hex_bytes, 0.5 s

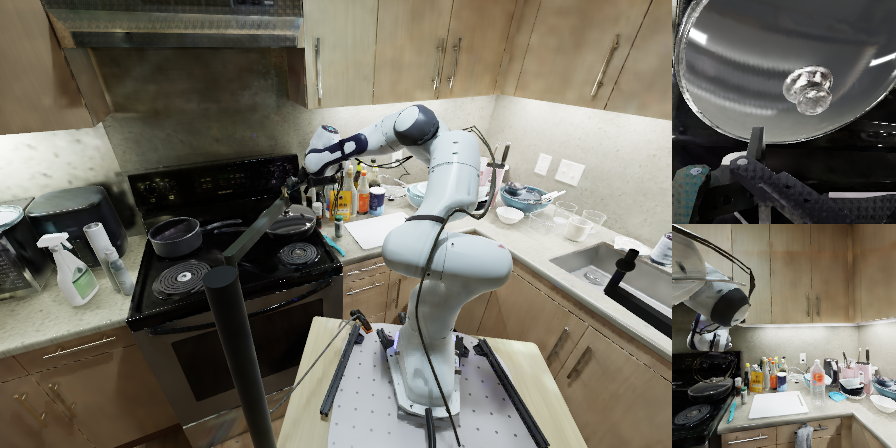R -173 551 1161, -44 87 23, -72 -19 -67, 88. Camera 811, 0 52 86, 100 0 0

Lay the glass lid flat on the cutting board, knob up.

7C88718597DC8027D9000
